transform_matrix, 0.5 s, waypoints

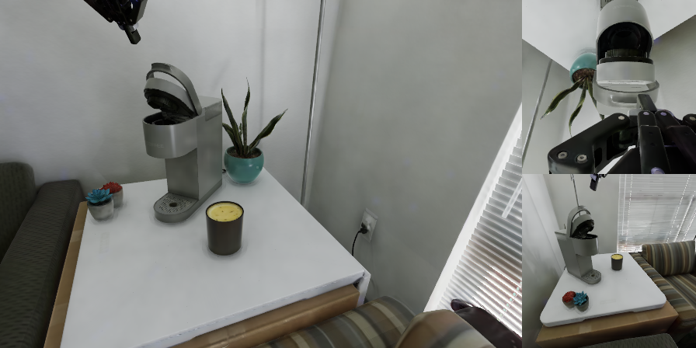R 704 195 460, 48 14 -87, -27 96 1, 0. Camera 327 -349 478, 76 47 -44, 55 -84 6
matrix: -0.838 -0.266 0.476 0.704 -0.227 0.964 0.139 0.195 -0.496 0.008 -0.868 0.460; gripper: 0.000

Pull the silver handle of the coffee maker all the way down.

matrix: -0.850 -0.267 0.454 0.814 -0.235 0.964 0.127 0.223 -0.472 0.001 -0.882 0.434
